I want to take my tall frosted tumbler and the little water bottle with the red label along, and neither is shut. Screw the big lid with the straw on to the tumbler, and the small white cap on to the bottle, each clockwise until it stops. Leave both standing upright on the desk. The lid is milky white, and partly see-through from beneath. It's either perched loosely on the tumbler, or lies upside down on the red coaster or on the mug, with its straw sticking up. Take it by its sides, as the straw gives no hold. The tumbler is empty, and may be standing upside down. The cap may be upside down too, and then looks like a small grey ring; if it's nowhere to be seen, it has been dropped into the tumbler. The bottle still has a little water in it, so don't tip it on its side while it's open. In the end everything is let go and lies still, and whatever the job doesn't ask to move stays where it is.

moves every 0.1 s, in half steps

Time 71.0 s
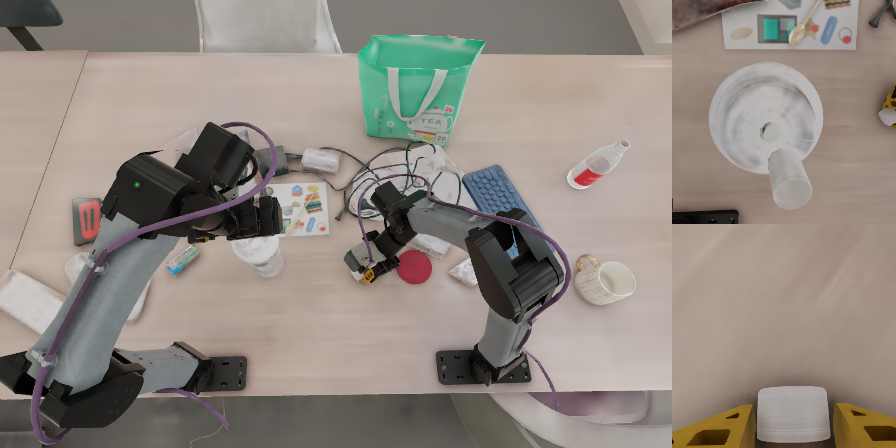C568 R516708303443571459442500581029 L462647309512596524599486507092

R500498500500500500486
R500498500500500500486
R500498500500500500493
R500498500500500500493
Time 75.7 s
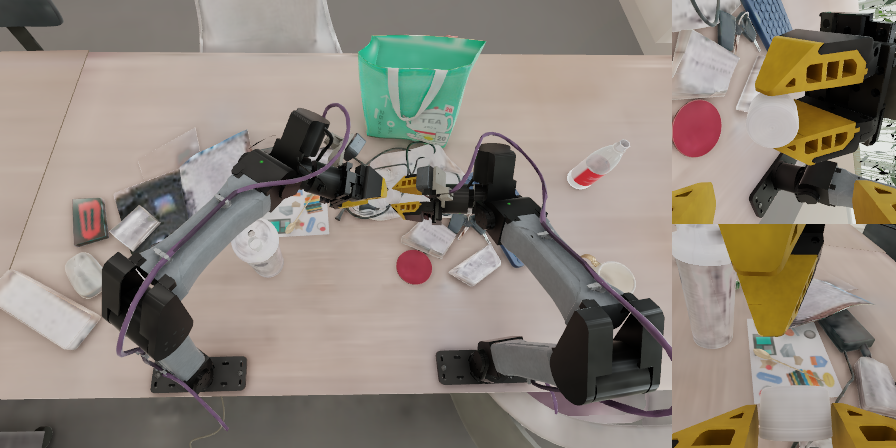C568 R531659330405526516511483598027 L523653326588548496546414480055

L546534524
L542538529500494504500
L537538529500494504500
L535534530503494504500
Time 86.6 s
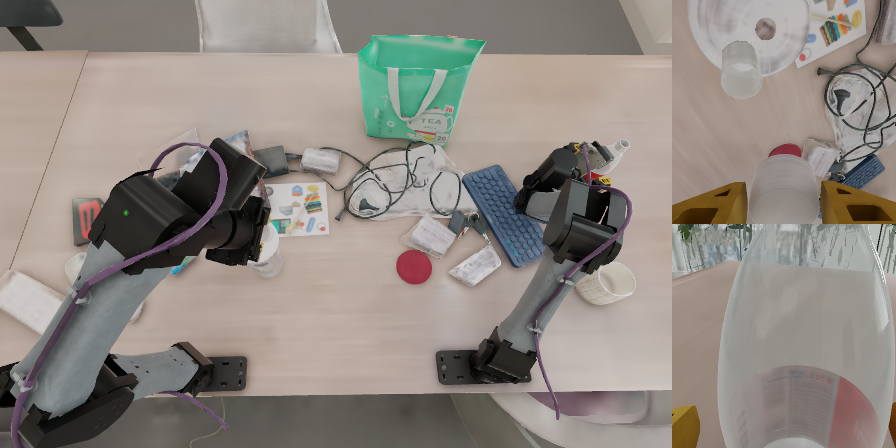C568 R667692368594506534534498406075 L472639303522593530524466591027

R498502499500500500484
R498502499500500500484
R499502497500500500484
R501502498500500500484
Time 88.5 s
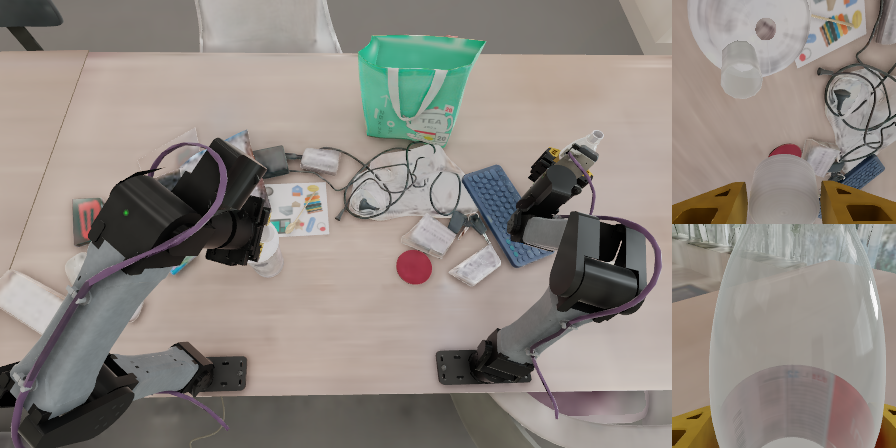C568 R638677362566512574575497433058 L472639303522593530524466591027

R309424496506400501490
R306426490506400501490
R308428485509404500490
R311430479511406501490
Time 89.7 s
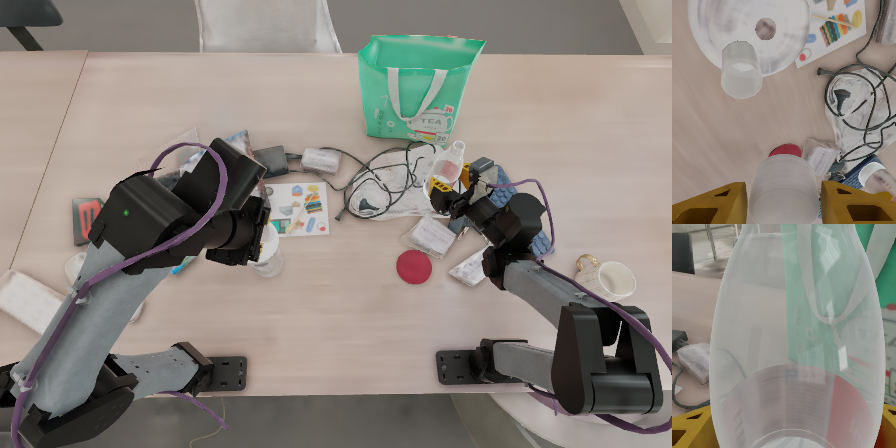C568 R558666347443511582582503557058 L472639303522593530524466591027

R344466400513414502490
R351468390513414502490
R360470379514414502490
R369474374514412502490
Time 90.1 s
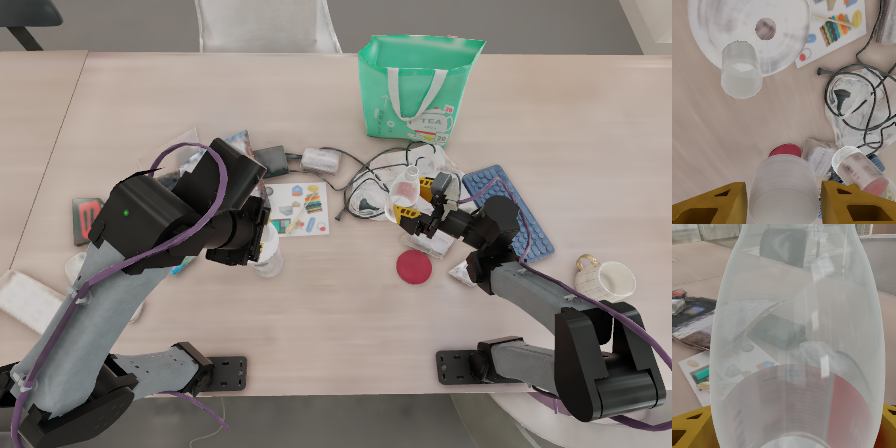C568 R534666332414509551551503586058 L472639303522593530524466591027

R379482368515414505490
R387490365515414505490
R397502363515416505490
R404506362515416505490
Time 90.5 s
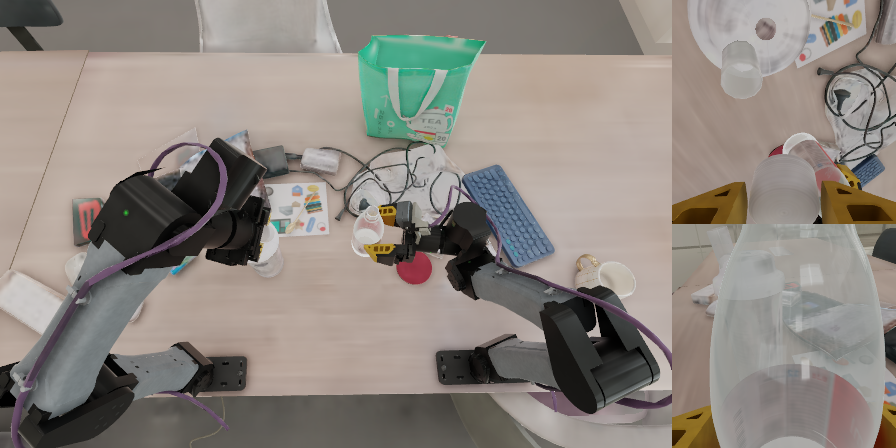C568 R516668312401507510510503599058 L472639303522593530524466591027

R413516361516418508490
R418524364515420510490
R425534369514424509490
R429540374513428510490
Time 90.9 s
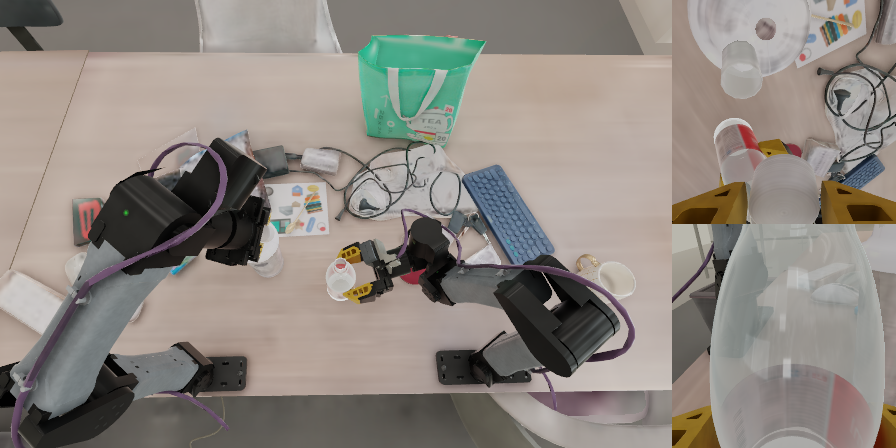C568 R503678290405508469470505595058 L472639303522593530524466591027

R441532399514440513490 L520514476497514505490
R454528420514452513490 L537528454493526510490
R469520452512468512490 L562546421489542515490
R477516469512478512490 L574554404487550518490
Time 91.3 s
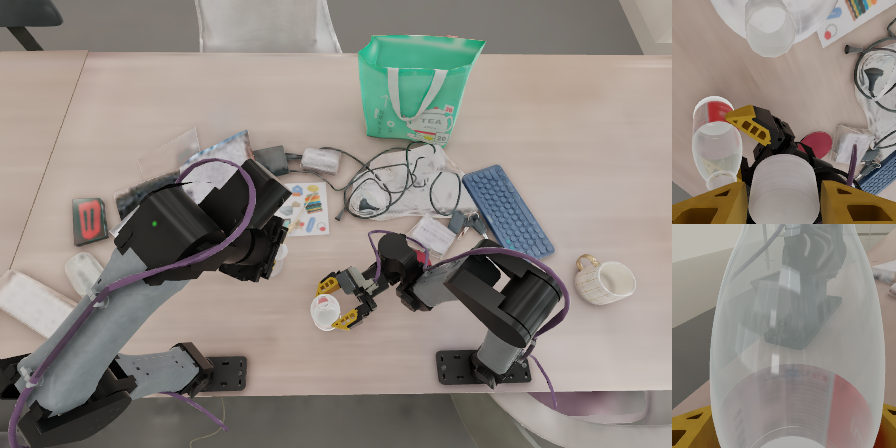C568 R496687277415507449449504586058 L479644294522595521540471587027

R485514484508486511490 L580560396486554520490
R488512492506490510490 L581562399488554521490
R490508498506492510490 L567554419490544517490
R490506498506494507490 L554542437491534514490
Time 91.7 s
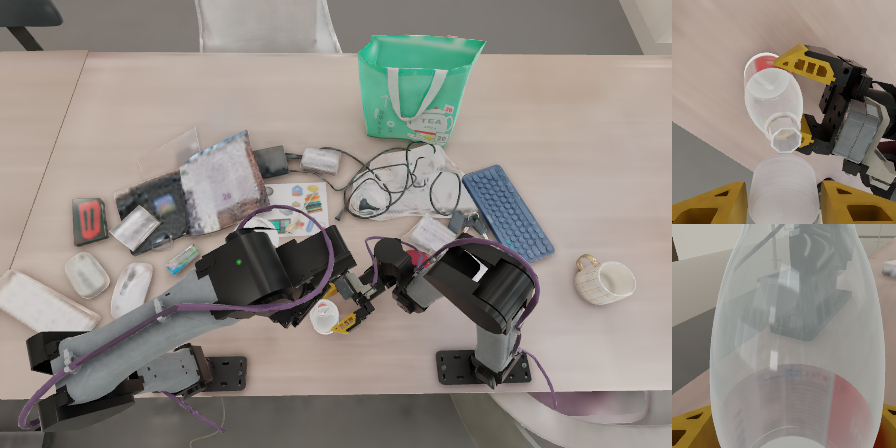C568 R496692276416507446446503584058 L490653278515598508565484574027

R490502498502494505490 L533522467496518505490
R492500498 L520508485500508500490
R491500500 L511500496
R491500500 L507498499
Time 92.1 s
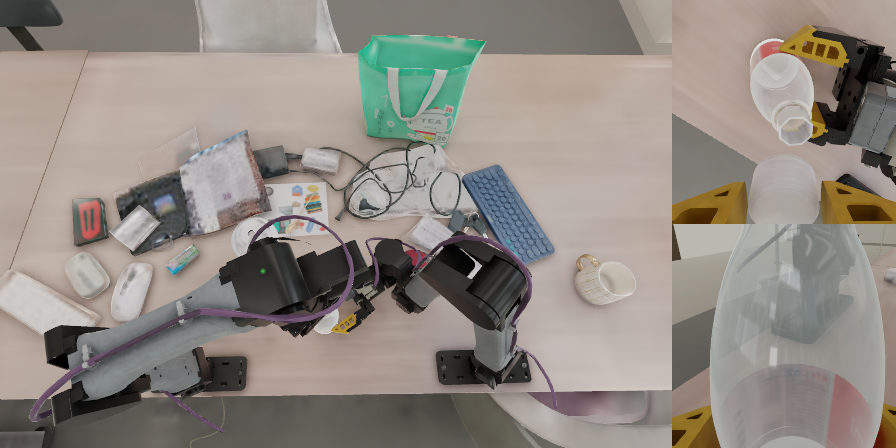C568 R496692276417505445445499584058 L493656275512599506571487570027

R491500500 L507498499
R491500500 L507498499
R491500500 L505500498
R494500499 L503500499
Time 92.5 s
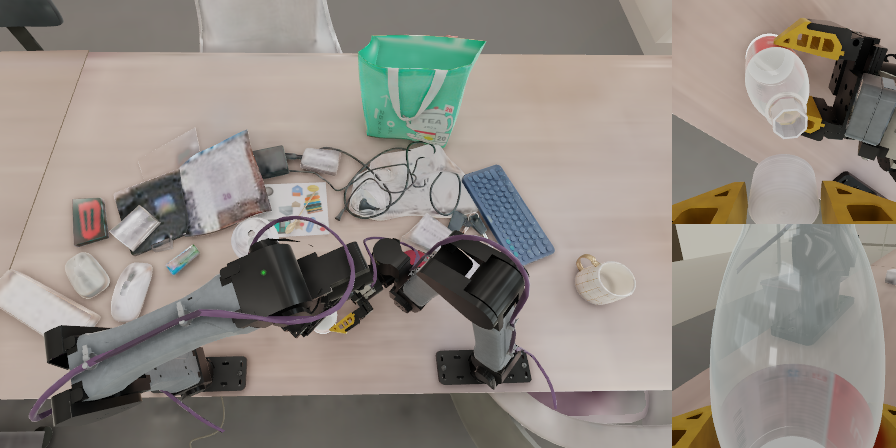C568 R495692276417505444444499583058 L494656274513599506571486569027

L503500499
hold
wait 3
L500516504496500509490
L502534510492498516490
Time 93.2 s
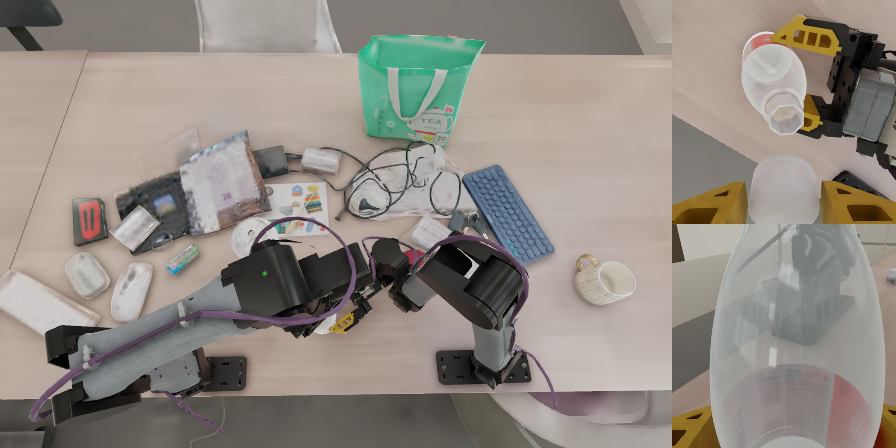C568 R494692276417505444444500583058 L495657274513599506571487569027

L505550513489498524490
L504560515487498527490
L498550510490498522490
L492538507493498514490
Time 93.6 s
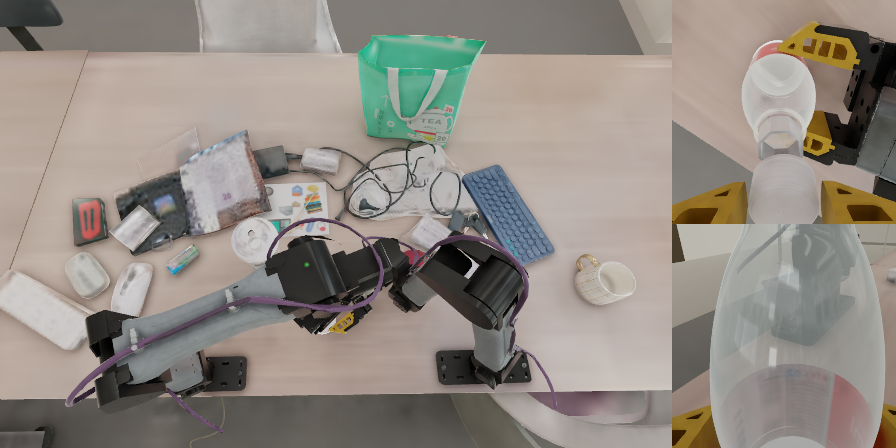C568 R494692276417505444444500583058 L496665275502600501572498569027

L489528504497498507490
L493528506
L494534504
L500530500
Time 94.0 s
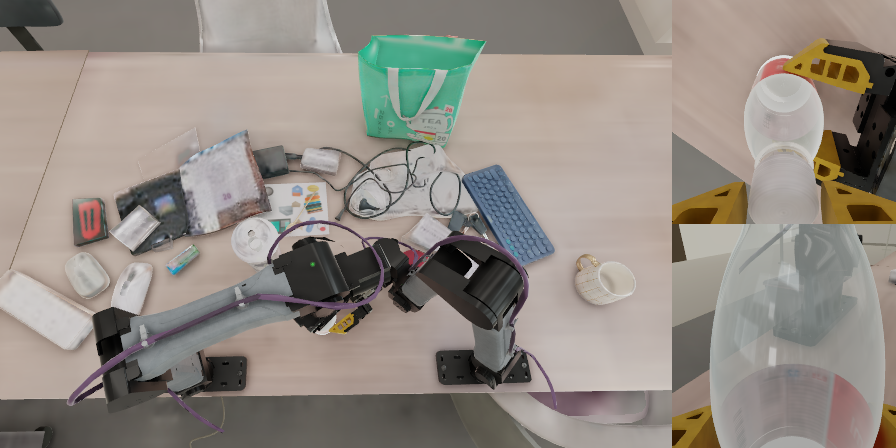C568 R494692275418505444443500582058 L495669276498600502571500570027

L500524500496500503490
L498530499496500505490
L497530501495500506490
L497530501495500506490
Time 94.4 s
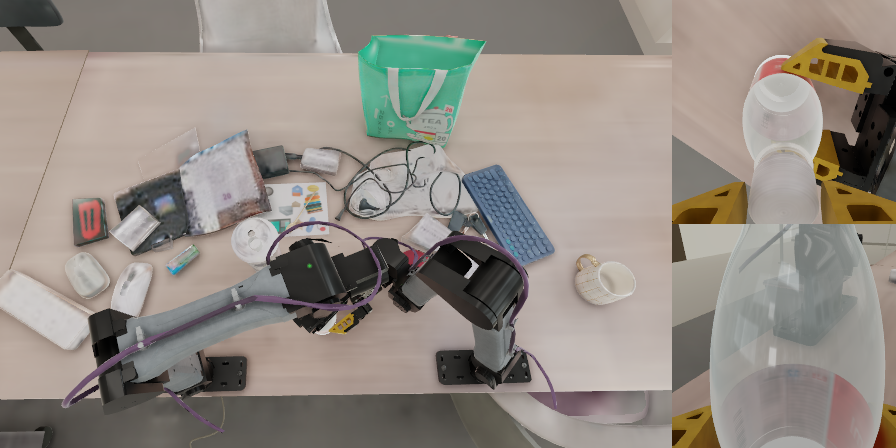C568 R494692275418505444443500582058 L495669276500600502571499570027

L497530501494500508490
L497530501494500508490
L497530501494500508490
L497530501494500508490
L498530499494500508490
L498530499494500508490
L496532498492520507490
L492534498491538509490
L494534499491576509490
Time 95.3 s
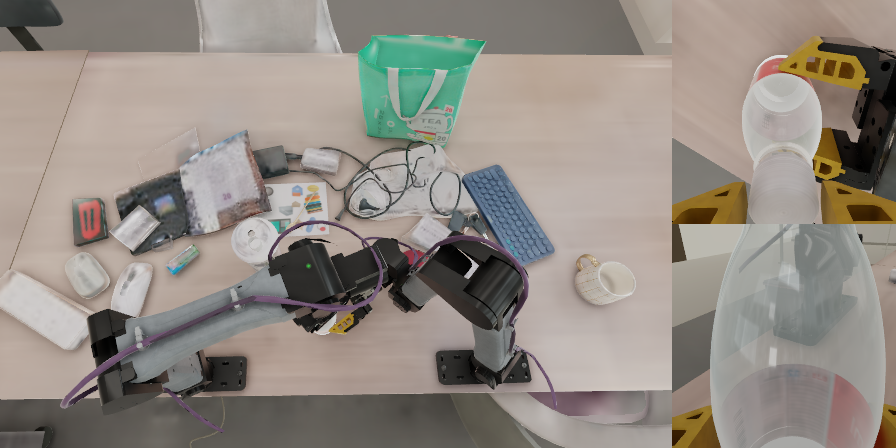C568 R494692275418505444443500582058 L495669276500600502577498563027

L495534497490608511490
L495534497490628511490
L496534498490638511490
L497532496490644513490
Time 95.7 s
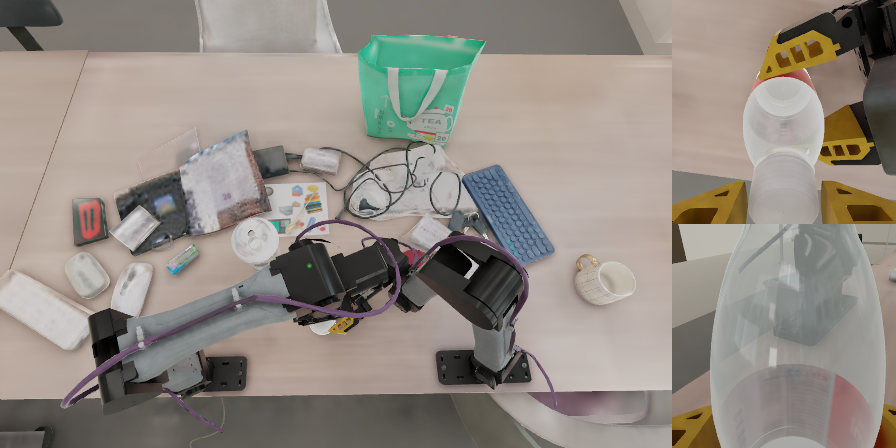C568 R494692275418505444444501583058 L495670277500600502599499511027

L495528496488646512490
L495526496489648510490
L496524494489648510490
L496524494489650510490
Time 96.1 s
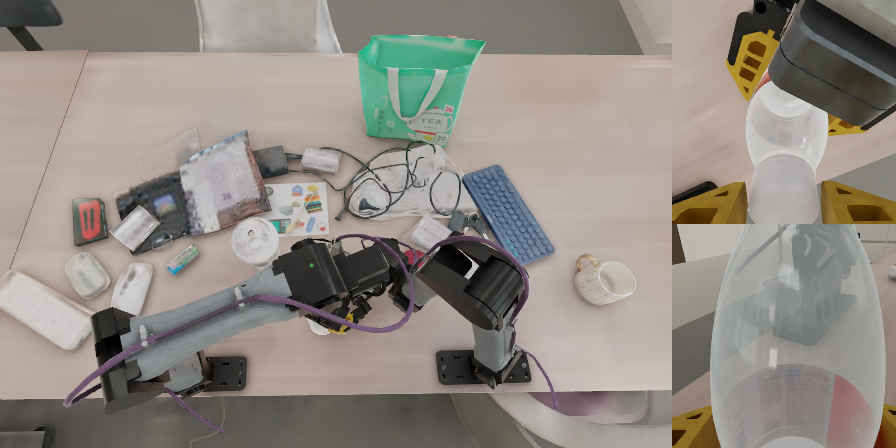C568 R494692275417505444444502583058 L494671277500600502585501447027

L495524491489650510490
L495524491489652510490
L500500500500500500490
L500500500500500500490
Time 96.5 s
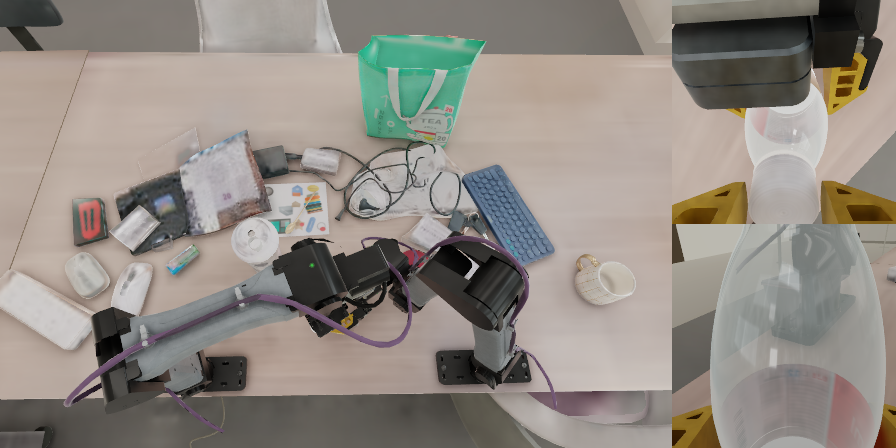C568 R494692275417505444444501583058 L495671277501600500553500415027

L500500500500488500490
hold
L498504499498504504490
L498508499497510505490
L498504499497510505490
L498500499498512504490
R501506498 L498496499498512504490
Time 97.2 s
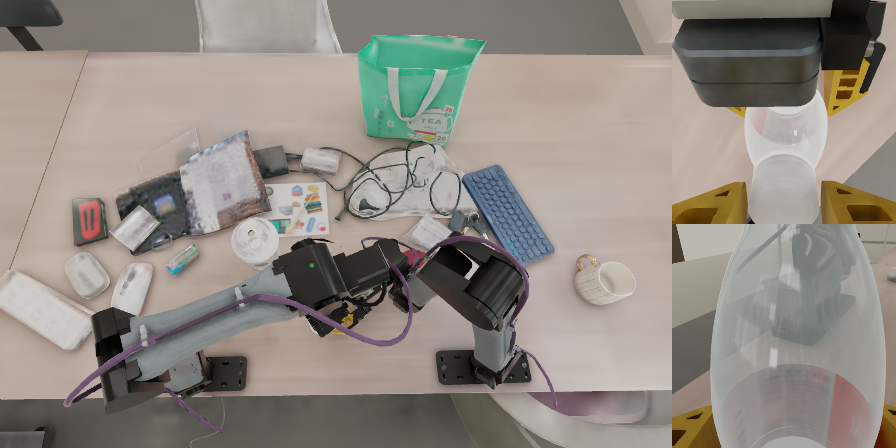C568 R494692275417505444444501583058 L495671277501600500556500417027

R501510498 L498494499498510504490
R501512498 L498490499498510504490
R503514499 L498488499498508504490
R503514499 L498488499498508504490
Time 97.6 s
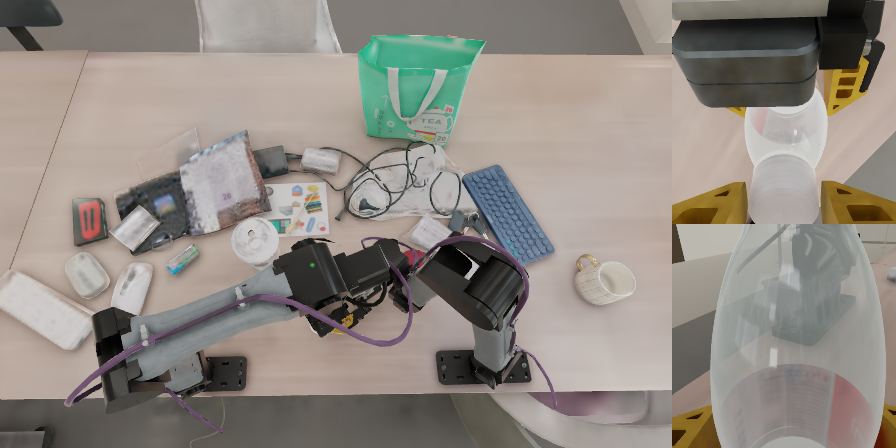C568 R494692275417505444444501583058 L495670277500600500555500417027

R501514498 L498488499498508504490
R501514498 L498488499498508504490
R501514498 L498488499498508504490
R501514498 L497488501498506504490
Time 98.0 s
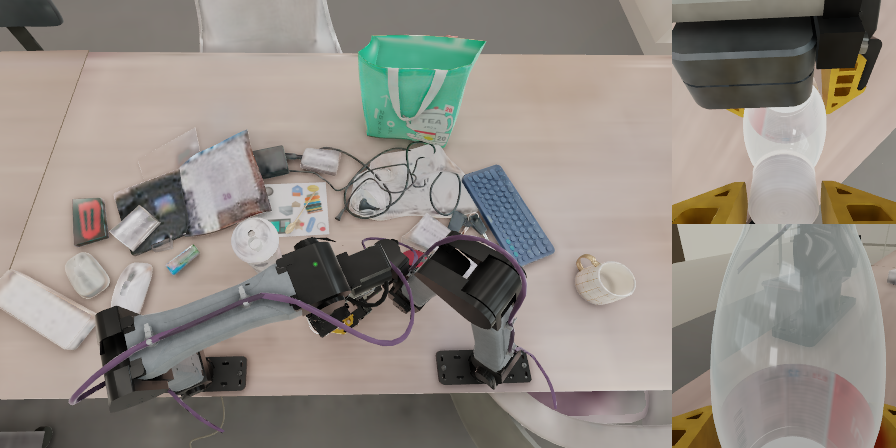C568 R494692275417505444444500583058 L495671276499600499554499416027

R501514498 L497488501
R501514498 L497488501
R503514499 L497490501
R503514499 L497490501
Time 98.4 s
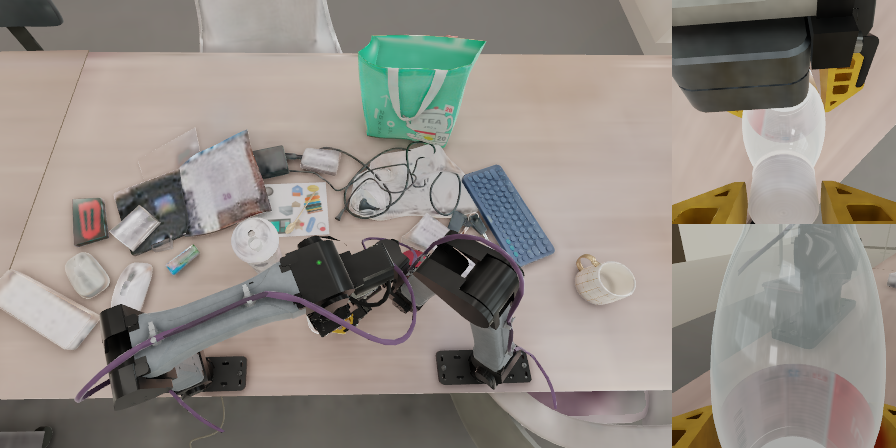C568 R494692275417504444444499583058 L495670276498600498552499415027

R503516499 L497492501
R504516497 L497492501
R504516497 L497494501
R504518497 L497494501
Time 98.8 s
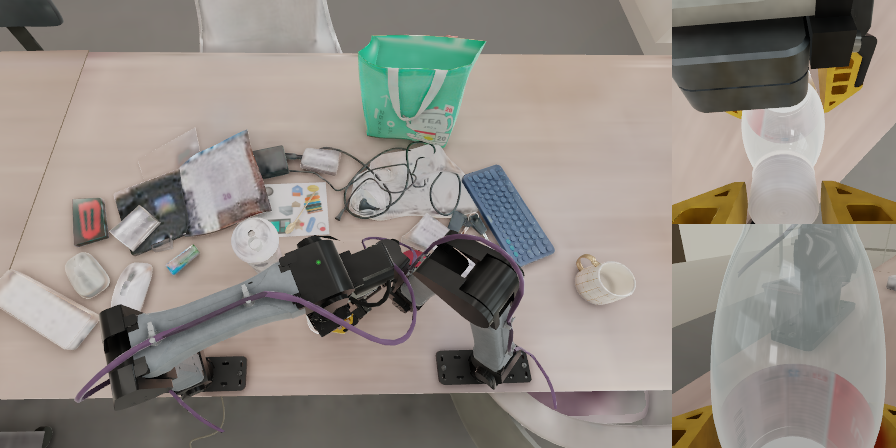C568 R494691275418504444443498582058 L495670276498600498552499415027

R504518497498502495490 L496496498
R504518497498502495490 L498496499
R504512497498502495490 L498504499501506498490
R504504497498502495490 L497510501501512498490
R504506497498502495490 L496510498501518498490
R504506497498502495490 L496510498501524498490
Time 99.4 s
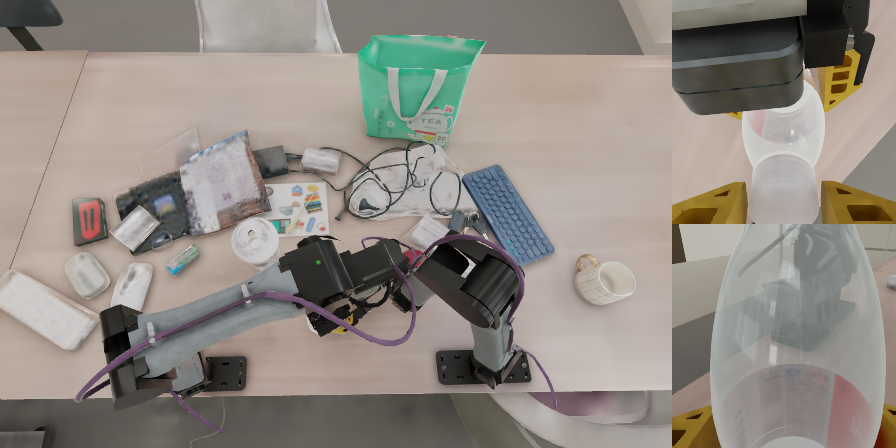C568 R494691275418504444443498582058 L495670276498600498550499413027

R504506497498502495490 L496510498501520498490
R504506497 L496510498501514498490
R504506497 L498510499501508498490
R504506497 L496510498
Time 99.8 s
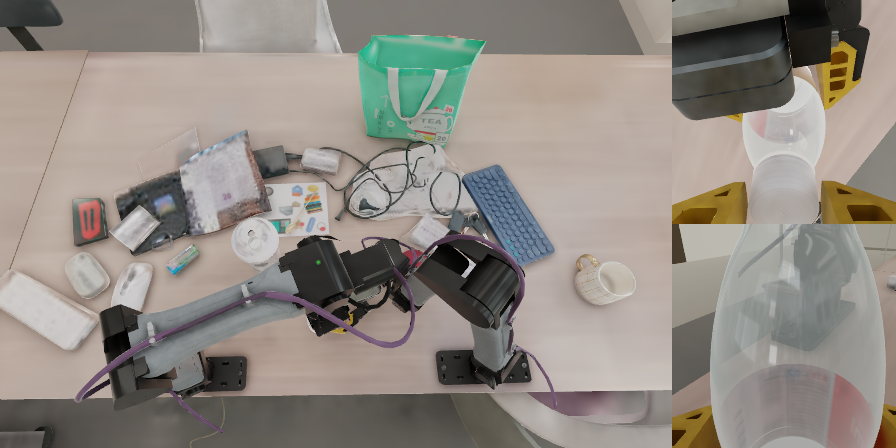C568 R494691275418504444443498582058 L495670276498600498544499410027

R504506497 L496510498
R503506499 L496510498
R504504500 L498508499
L498506499
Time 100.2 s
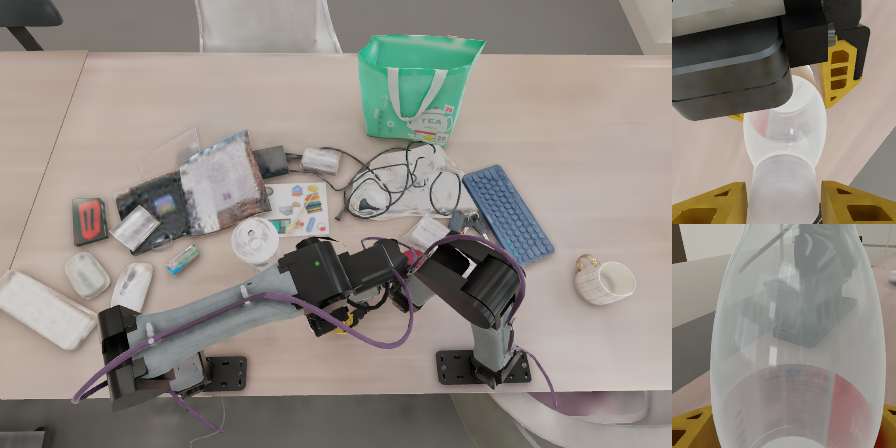C568 R494692275418505443443500582058 L495670276499600499542499409027

hold
L497504501
L497502501
hold
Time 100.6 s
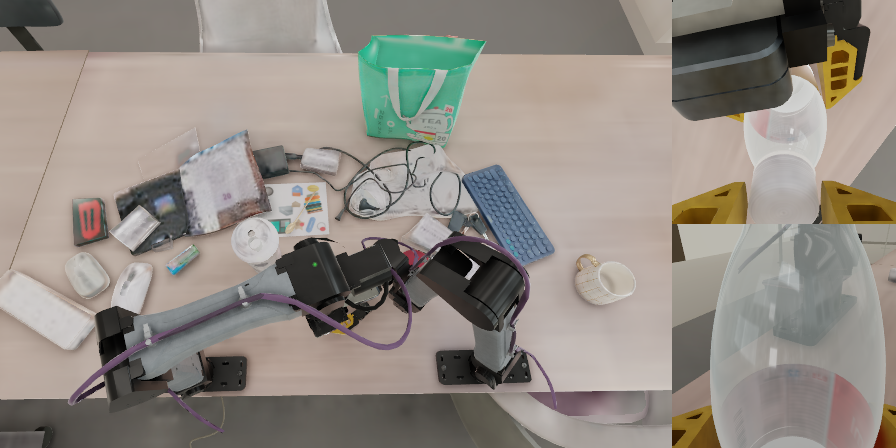C568 R494692275417505444444500583058 L495671276500600499542499409027

hold
L497504501501514503490
L498506499501530503490
L498508499501546503490
L497510501501554503490
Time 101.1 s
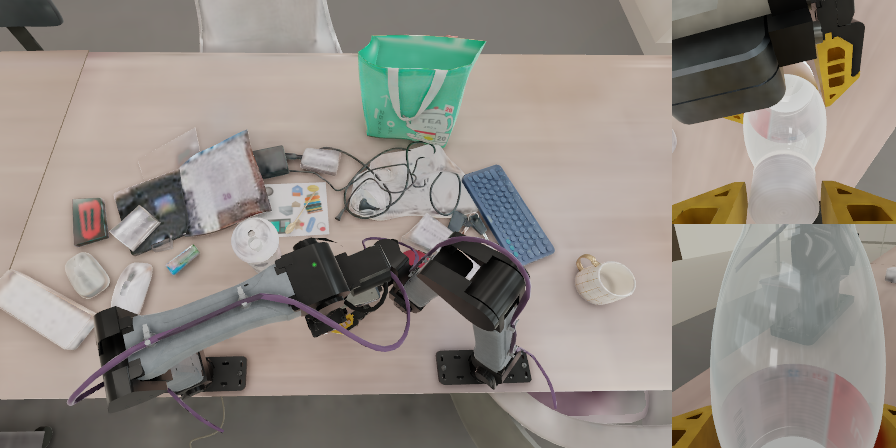C568 R494692276416506446445500584058 L495671277500600499535499406027

L500500500500500500490
R503498495 L500500500500500500490
R504498491499492502490
R504498491499492502490
R504500491498492499490 L501502498499508502490
R503500493498492499490 L501504498499514502490
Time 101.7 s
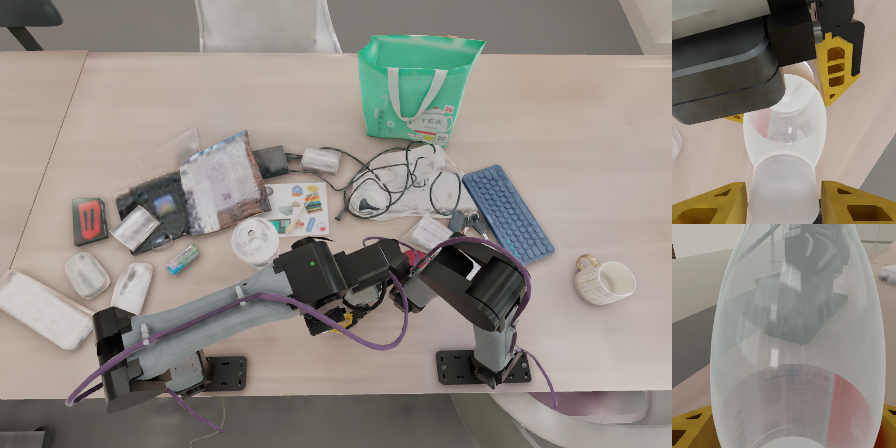C568 R494692276416506447447500585058 L494671277500600499534499406027

R503498493499492502490 L501504498499516502490
R503498493499494502490 L501502498499520502490
R503498493499494502490 L501502498499520502490
R503498493499494502490 L501502498499520502490
R503500493498494499490 L501502498499520502490
R503500493498494499490 L501502498499518502490
R503500493498494499490 L501502498499518502490
R503498495 L501502498499518502490
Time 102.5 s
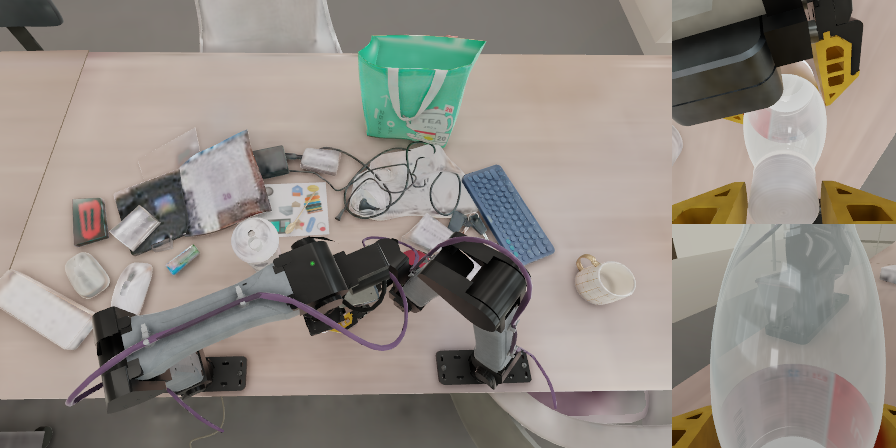C568 R494692276416506446446500584058 L494671277500600499532499405027

R503498495 L501502498499516502490
R504498495 L501502498499514502490
R504498495 L501502498499510502490
R504498497 L501502498499508502490
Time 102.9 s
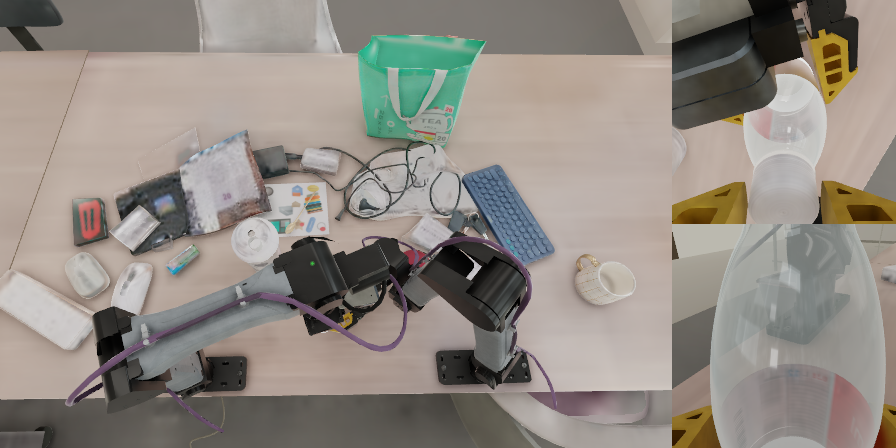C568 R494692276416506446446500584058 L494671277500600499529499404027

R503498495 L501502498499506502490
R503498495
R503498495
R504498497
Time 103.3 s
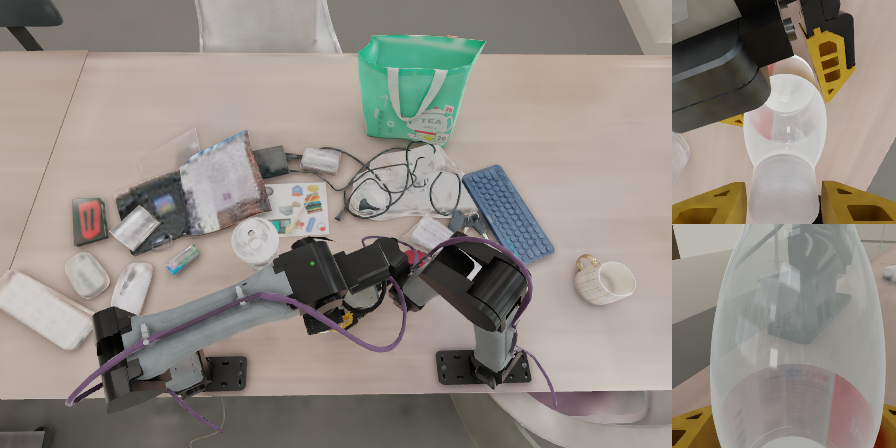C568 R494692276417506445445500584058 L495671277500600499525499403027

hold
hold
hold
hold
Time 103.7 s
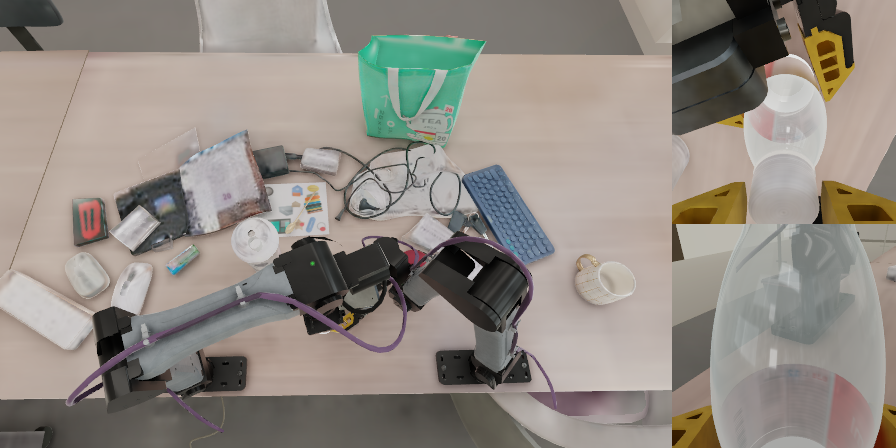C568 R495692276417506444444501583058 L495670277501600499524499403027

hold
R499500502501502503535 L497502501500492504523
R497500501501502503535 L497502501500488504523
R510496520505508498523 L500480504502484496516
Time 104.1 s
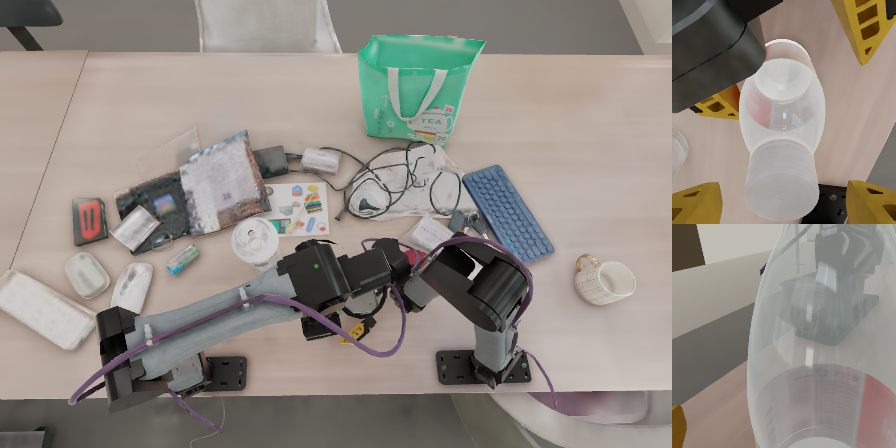C568 R497692272422504438438505578092 L493671275496600497520498402049

R516490550515516496500 L510456511506480487500
R537480566519518492500 L510426511510480474500
R553474580523518489500 L506408510512480466500
R558476574518516484500 L487408500513480462500
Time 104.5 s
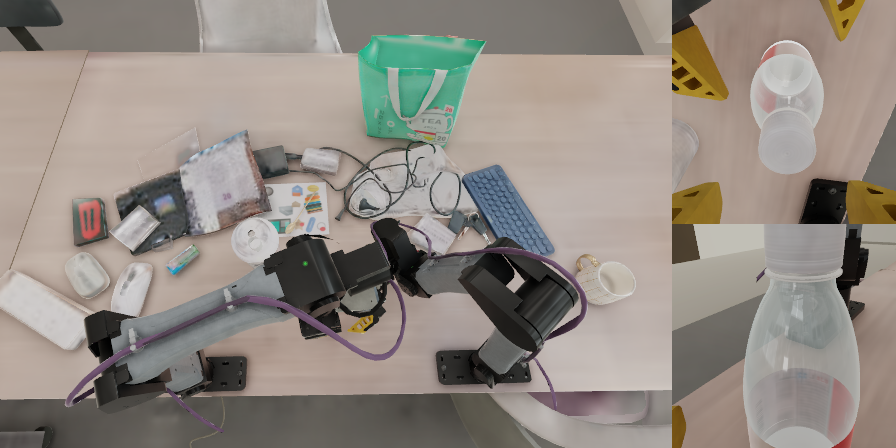C568 R501686279420506440440500580092 L493662276502600500520500402049

R570476562512512479500 L472404493515480459500
R567478545511510481500 L474432494511480468500
R560474533512508484500 L487458500507480477500
R551478518511504485500 L502484505501480485500
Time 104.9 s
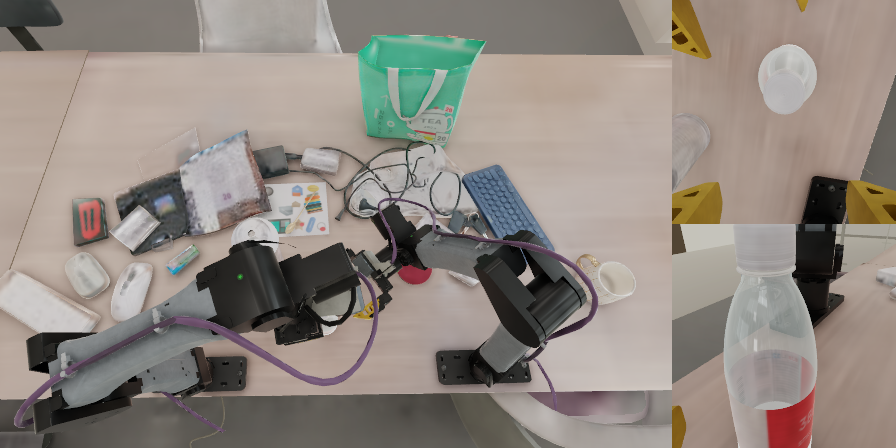C568 R505684286418508444444498583092 L489653274514599505520503402049

R542488504508502484500 L511494510499480488500
R531504495506498483500 L511494510500480487500
R520520490504496482500 L511494510500480487500
R511524496506496483500 L512494508500482487500
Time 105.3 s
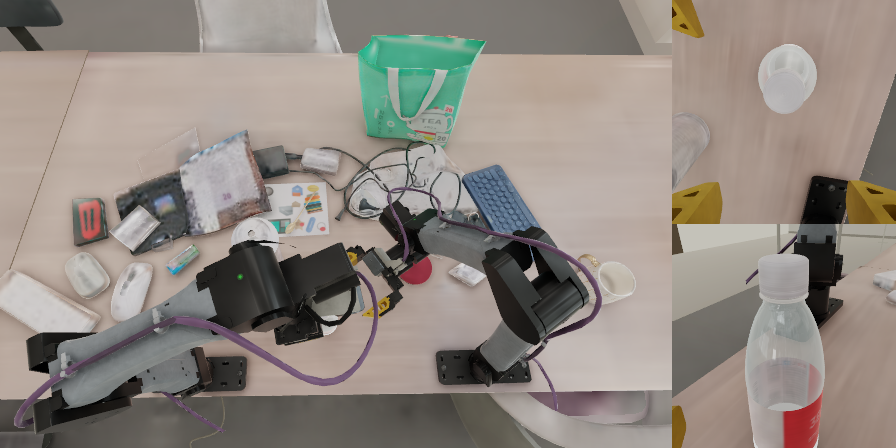C568 R509680285417509445444500583092 L489653274514599506521503402049

R507526503510498485500 L513494506501484489500
R504528506510498485500 L509496504500486491500
R503528508510498485500 L509498504500488491500
R503528508509498486500 L507498503499492493500
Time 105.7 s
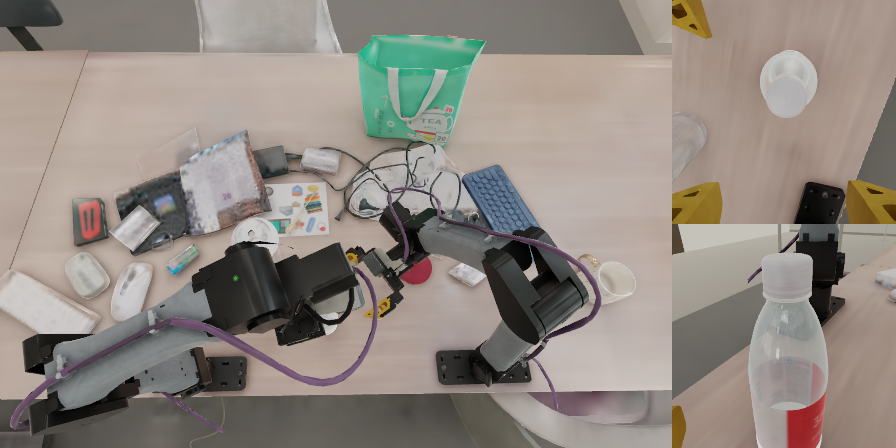C568 R509680285417510444444500583092 L489652274516598507527502404049

R504526506509498486500 L505498503
R505522503508498488500 L503498504
R504514500506498492500
R502508501
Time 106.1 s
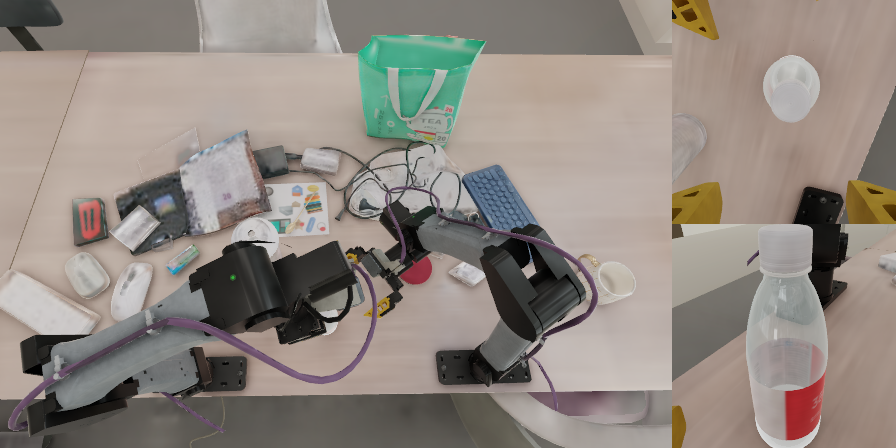C568 R510683286419516444443500582092 L490652275518598507529502404049

hold
hold
hold
hold
